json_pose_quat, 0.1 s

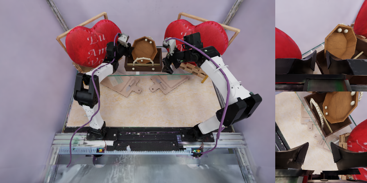R 357 -101 297, 42 66 -62, 87 -50 6, 83. L 557 126 259, 84 -53 -5, -54 -84 -8, 35. Camera -135 38 863, 48 4 -88, 2 -100 -4
{"right": {"position": [0.357, -0.101, 0.297], "rotation": [0.196, -0.773, -0.461, -0.390], "gripper": 0.083}, "left": {"position": [0.557, 0.126, 0.259], "rotation": [0.166, 0.687, -0.228, 0.669], "gripper": 0.035}}

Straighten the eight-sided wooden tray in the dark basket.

{"right": {"position": [0.352, -0.093, 0.285], "rotation": [0.212, -0.782, -0.454, -0.370], "gripper": 0.084}, "left": {"position": [0.561, 0.111, 0.256], "rotation": [0.172, 0.682, -0.239, 0.669], "gripper": 0.034}}
